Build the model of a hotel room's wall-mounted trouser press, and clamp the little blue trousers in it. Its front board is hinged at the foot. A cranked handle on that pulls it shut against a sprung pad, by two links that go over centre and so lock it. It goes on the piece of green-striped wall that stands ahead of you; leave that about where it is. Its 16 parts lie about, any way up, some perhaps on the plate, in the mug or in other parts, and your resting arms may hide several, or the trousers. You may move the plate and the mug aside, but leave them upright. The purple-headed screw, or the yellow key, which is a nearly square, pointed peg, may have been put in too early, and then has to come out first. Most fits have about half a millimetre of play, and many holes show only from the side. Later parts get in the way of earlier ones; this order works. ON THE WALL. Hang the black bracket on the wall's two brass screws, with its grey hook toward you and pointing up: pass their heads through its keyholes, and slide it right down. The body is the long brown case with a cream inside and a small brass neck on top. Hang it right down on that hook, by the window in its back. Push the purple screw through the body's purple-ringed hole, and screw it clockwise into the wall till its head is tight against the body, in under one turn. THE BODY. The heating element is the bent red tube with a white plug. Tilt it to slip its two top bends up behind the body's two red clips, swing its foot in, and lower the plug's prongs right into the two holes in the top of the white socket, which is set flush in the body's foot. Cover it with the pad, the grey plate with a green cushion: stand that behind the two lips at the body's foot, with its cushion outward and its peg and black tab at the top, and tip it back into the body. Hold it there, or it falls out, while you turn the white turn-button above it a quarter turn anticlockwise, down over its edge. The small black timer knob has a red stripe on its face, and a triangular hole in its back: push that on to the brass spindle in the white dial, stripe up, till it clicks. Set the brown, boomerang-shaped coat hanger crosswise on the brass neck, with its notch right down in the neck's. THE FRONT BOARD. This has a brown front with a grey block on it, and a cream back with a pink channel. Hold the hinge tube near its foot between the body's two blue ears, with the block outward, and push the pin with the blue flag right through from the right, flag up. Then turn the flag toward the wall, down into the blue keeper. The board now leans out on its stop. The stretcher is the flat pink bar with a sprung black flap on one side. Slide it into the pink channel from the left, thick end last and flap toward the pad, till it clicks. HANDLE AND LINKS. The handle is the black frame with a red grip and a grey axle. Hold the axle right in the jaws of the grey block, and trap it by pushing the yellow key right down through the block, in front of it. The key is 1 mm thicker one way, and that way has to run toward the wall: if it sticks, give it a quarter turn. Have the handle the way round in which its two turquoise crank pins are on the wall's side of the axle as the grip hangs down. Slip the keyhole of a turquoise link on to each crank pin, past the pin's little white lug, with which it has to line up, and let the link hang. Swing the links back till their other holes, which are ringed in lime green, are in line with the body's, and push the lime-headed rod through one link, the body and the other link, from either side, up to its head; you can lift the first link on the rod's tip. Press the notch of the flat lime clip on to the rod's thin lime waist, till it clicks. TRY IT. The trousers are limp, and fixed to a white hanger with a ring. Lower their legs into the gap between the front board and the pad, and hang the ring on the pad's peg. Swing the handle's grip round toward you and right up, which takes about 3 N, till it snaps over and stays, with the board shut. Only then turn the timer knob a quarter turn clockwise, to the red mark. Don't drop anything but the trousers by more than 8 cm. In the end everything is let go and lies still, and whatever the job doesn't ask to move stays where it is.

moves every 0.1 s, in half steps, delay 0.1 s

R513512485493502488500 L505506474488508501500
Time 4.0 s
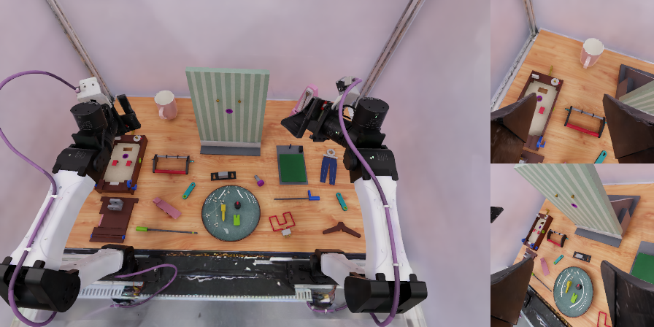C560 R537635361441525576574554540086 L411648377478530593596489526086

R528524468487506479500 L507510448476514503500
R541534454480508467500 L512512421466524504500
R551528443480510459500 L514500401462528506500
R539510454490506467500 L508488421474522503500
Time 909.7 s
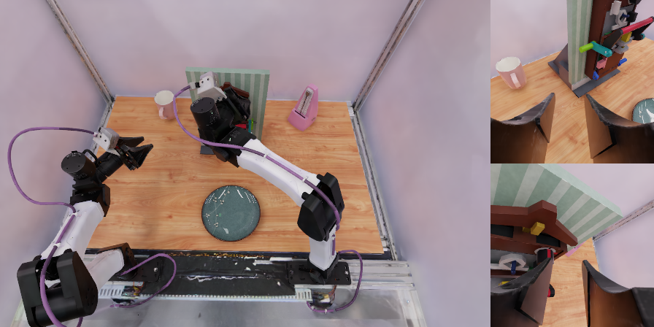C560 R502643387528512595578440485037 L429665365561496579579501439038

R487584477470488468500
R487584477470488468500
R489580479472488468500
R491568480474490471500
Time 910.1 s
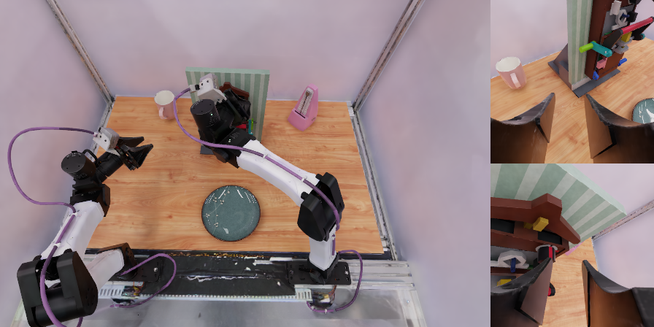C560 R502646387528513595576437486037 L429665365561496579579501439038

R489550483479490477500
R489528487485492487500
R493518490489494491500
R500512496494498494500
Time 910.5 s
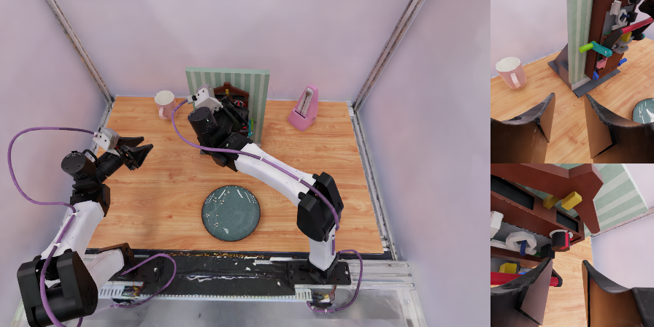C560 R501652385525519595571430495037 L429665365561496579579501439038

R504506500
hold
hold
hold
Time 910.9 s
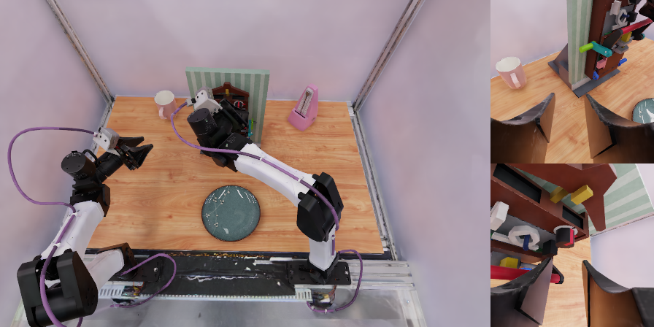C560 R501654385525521595569428498037 L429665365561496579579501439038

hold
R501498510
R499498518
R499496526
R500490528
R497478526504498504500
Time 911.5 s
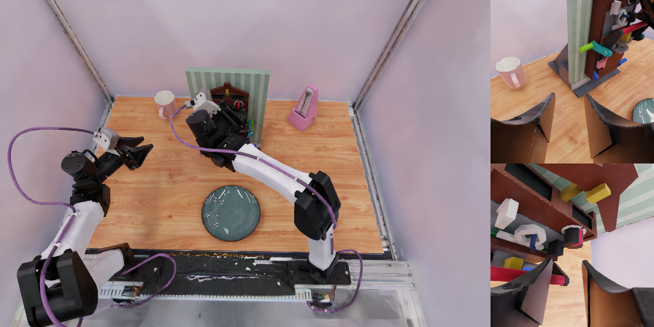C560 R500656386525522594567426499037 L429665365561496579579501439038

R500478530504498506500
R500478532504498506500
R500478532504500506500
R499478526504500508500
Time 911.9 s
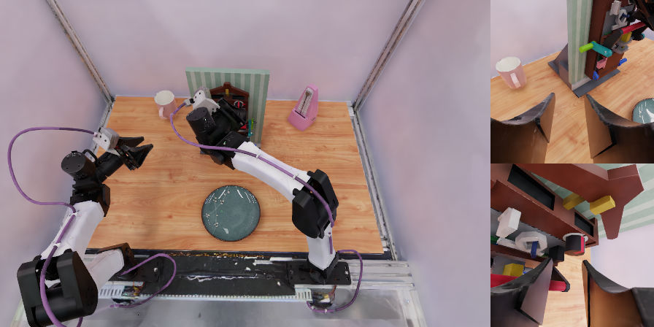C560 R500656388524522594567425500037 L429665365561496579579501439038

R501480520504500508500
R503480516504500508500
R501480516504500508500
R503480516504500508500
R503480516504500508500
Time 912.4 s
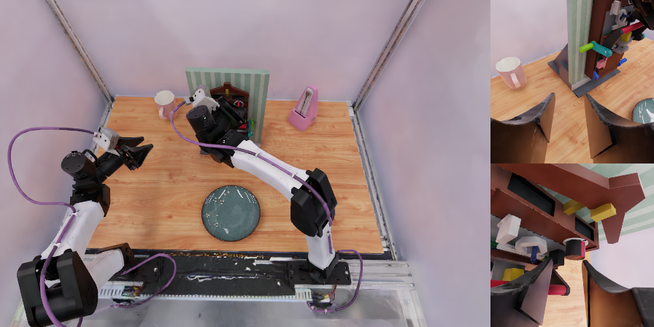C560 R499656389524522594566425500037 L429665365561496579579501439038

R501480516506500508500
R501480514506500508500
R501480512506500508500
R498484506504500506500
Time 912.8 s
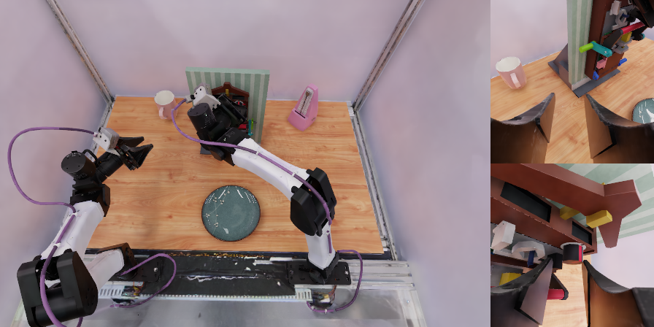C560 R500655391524522595568426500037 L429665365561496579579501439038

R496490496
R498494494
R500498494
R502500496
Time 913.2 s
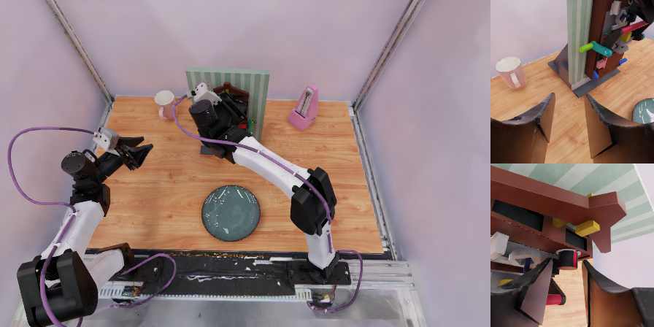C560 R500654392523521595569428499037 L429665365561496579579501439038

R504500496
R504500496
R504500496
R504500498
R504500498
R504500498
R504500498
R504500498
R504500498
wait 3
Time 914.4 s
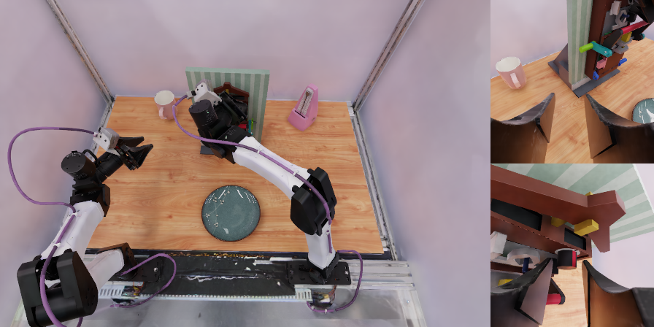C560 R500654392524521595569428498037 L429665365561496579579501439038

R500500498500500500462
R500500498500500500462
R500500498500500500475
R500500500500500500478
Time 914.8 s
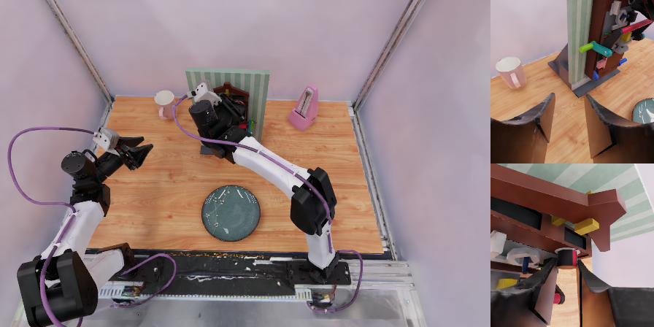C560 R500654392524521595569427498022 L429665365561496579579501439038

R500500500500500500478
R500500500500500500478
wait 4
R500500500501500516490
R500500500502500532490
R498500500503500548490
R498500498501496556490
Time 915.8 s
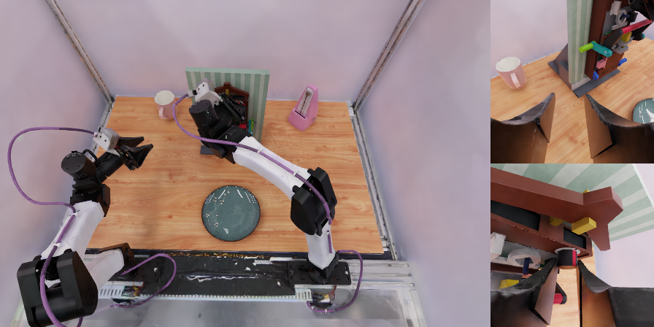C560 R500654392524521595573432496022 L429665365561496579579501439038

R494500498499494560490
R492500498500492564490
R492500498500492566490
R492500498500492566490
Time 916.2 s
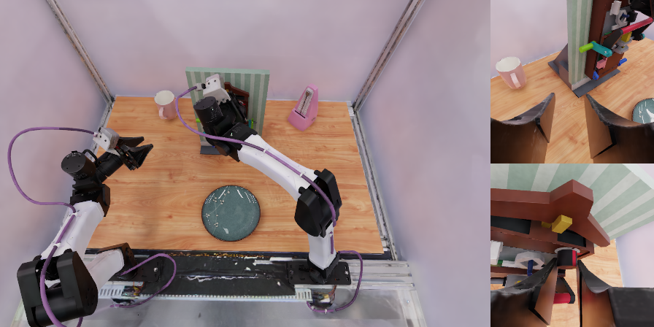C560 R500654392519525595587452495022 L429665365561496579579501439038

R492502496502492566490
R492500496502494566490
R492500496502494566490
R494500496502494566490
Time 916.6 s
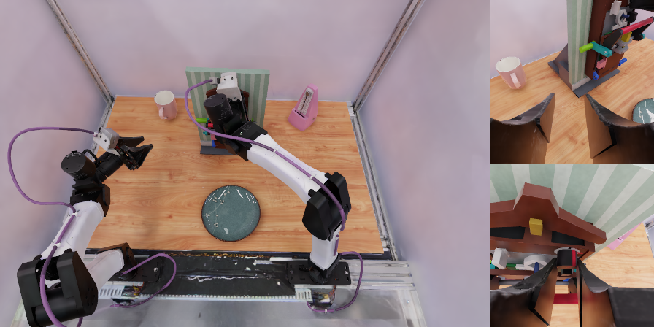C560 R500655392510528595598479496022 L429665365561496579579501439038

R492500496502494566490
R492500496502494564490
R494500496500494564490
R494500496500494564490
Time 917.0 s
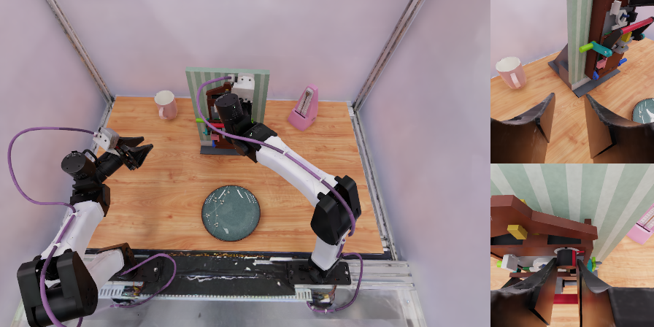C560 R500655392502529596600508496022 L429665365561496579579501439038

R494500496502494564490
R494498496502494562490
R494498496502494562490
R494498496500494562490
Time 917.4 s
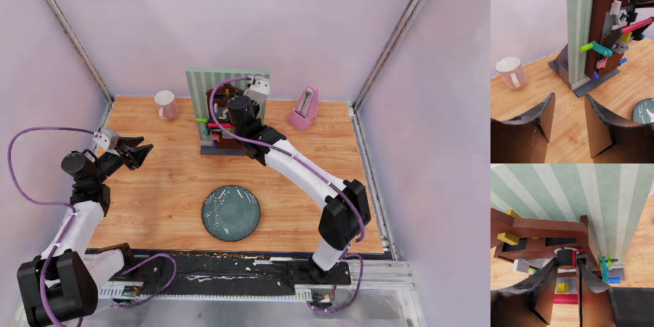C560 R499655392494527596593536496022 L429665365561496579579501439038

R494498496502494562490
R494498496502494562490
R494498496502494562490
R494498496502494562490
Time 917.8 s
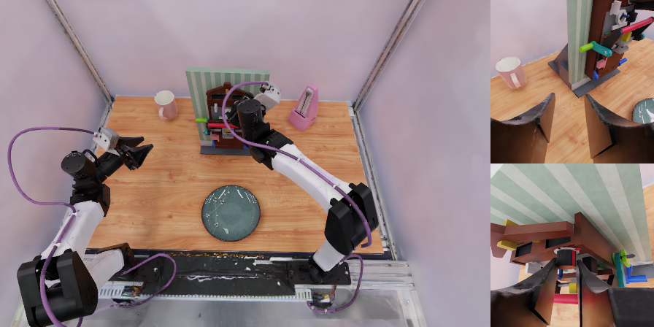C560 R499655392487523596580560497022 L429665365561496579579501439038

R496498496501494546490
R496498496500494530490
R496500496501494516490
R496500496501494510490
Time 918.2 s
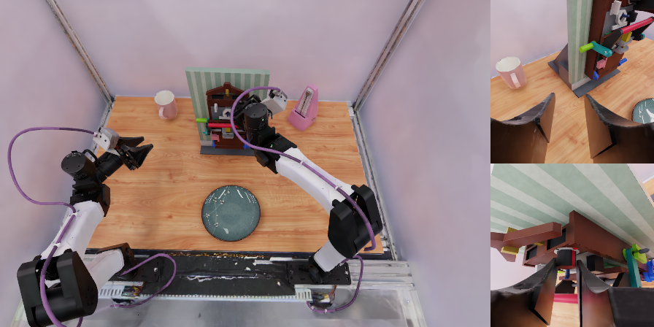C560 R499655392483520597567574497022 L429665365561496579579501439038

R498500496500494508490
R498500496500494508490
R500500500500500500490
R500500500500500500490
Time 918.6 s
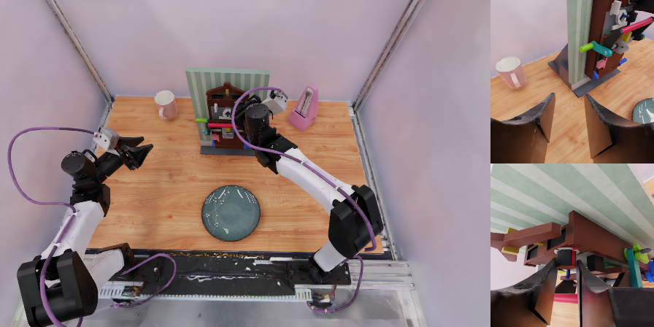C560 R499655392482519596565576498022 L429665365561496579579501439038

hold
hold
R500500500500500498514
R500500500500500498513
R500500500500500498512
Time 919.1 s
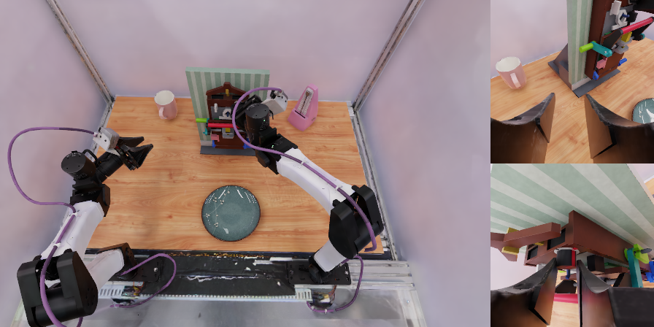C560 R499655392481519596565576498028 L429665365561496579579501439038

hold
hold
hold
hold
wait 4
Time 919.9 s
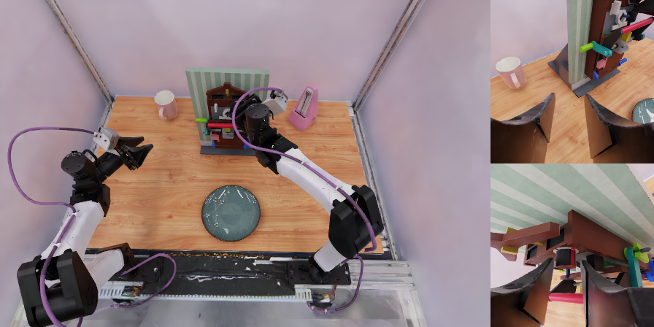C560 R499656392481519596565576497034 L429665365561496579579501439038

R497494488
R493490474500498498500
R494486464
R495482456502498496500
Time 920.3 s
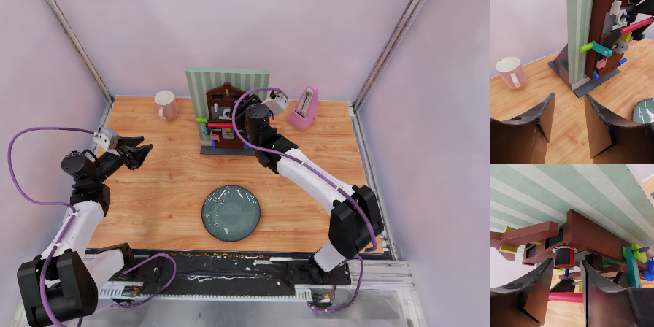C560 R499656391481520596566575497034 L429665365561496579579501439038

R495482444501498482500
R497488440498500466500
R497494454498500470500
R502492460498502466500
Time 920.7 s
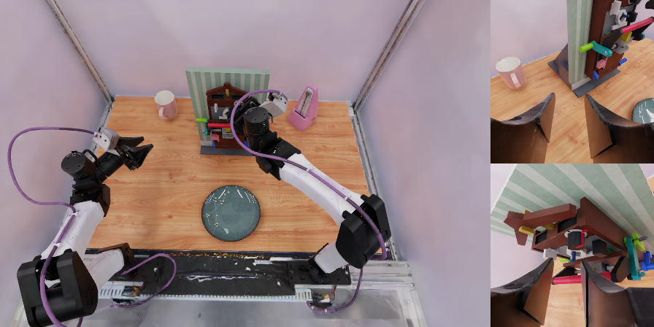C560 R498652383481521596571570499034 L429665365561496579579501439038

R506482468500504468500
R506472466502504468500
R502466472505504478500
R507468476503504480500
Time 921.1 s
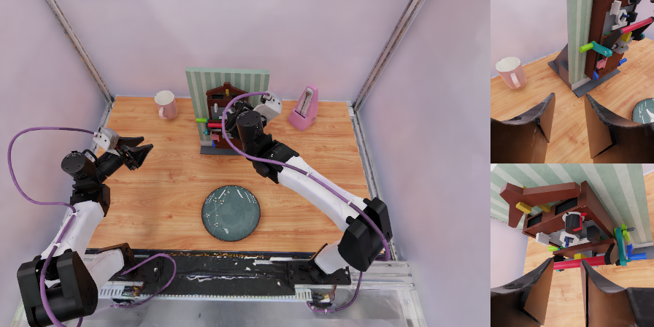C560 R497653378484526595582558499034 L429665365561496579579501439038

R507472482503506482500
R505474480503504482500
R501474478503502484500
R503476478503502484500
